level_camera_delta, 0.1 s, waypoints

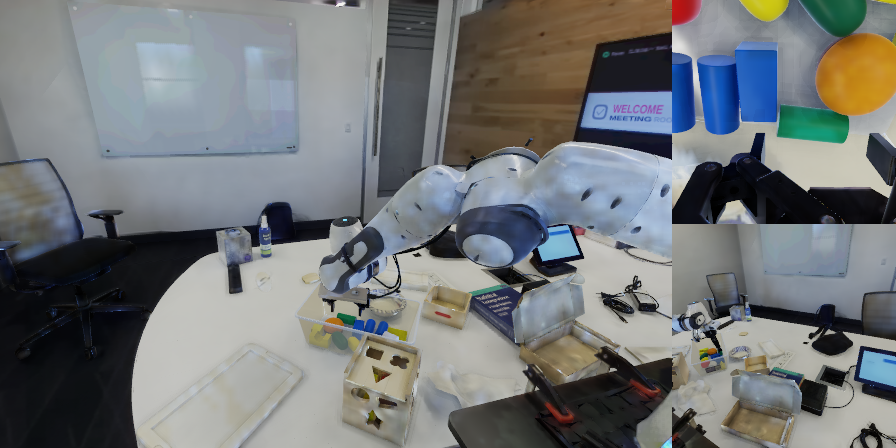R 46 634 876, 5 98 19, -98 0 22, 84. Camera 679, 1 36 93, 100 -2 0

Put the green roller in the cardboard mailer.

R500511503500499501499
